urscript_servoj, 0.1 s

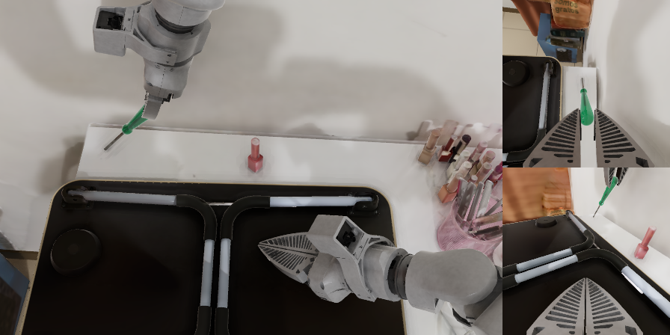R joints -81 -52 -25 -133 24 -37 23, 374 21 25, 35 72 -61, 90 -44 0, 0. L joints -54 10 147 -91 115 -47 41, 556 220 148, 12 30 -95, 99 0 12, 23. Camera 38 26 856, 50 3 -86, 6 -100 0
servoj([-1.4159, -0.9042, -0.4385, -2.3135, 0.4233, -0.6497, 0.3964]) # right
rq_move(255) # right
servoj([-0.9364, 0.1762, 2.5594, -1.5830, 2.0099, -0.8179, 0.7188]) # left
rq_move(206) # left

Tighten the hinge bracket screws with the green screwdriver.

servoj([-1.4135, -0.9033, -0.4398, -2.3136, 0.4260, -0.6603, 0.3965]) # right
servoj([-0.8742, 0.1495, 2.5216, -1.5335, 1.9838, -0.8247, 0.6885]) # left
rq_move(255) # left
